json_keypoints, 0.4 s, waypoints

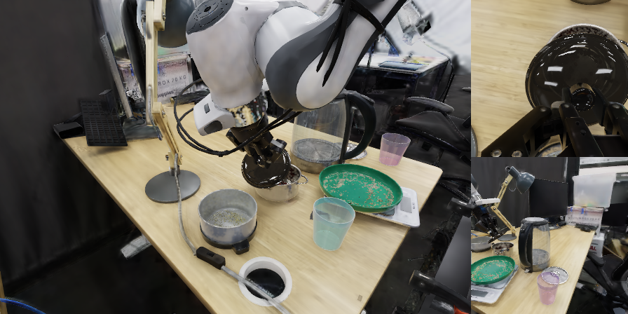R 544 147 117, 14 -48 -87, -98 -21 -4, 27. Camera 209 526 406, 66 -58 -49, -67 -74 -2
{"arm": {"points": [528.0, 204.3, 220.6, 567.4, 151.8, 117.4, 521.5, 141.9, 115.7]}}

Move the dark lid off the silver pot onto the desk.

{"arm": {"points": [608.5, 134.8, 246.8, 621.7, 128.5, 127.2, 601.9, 131.2, 126.6]}}
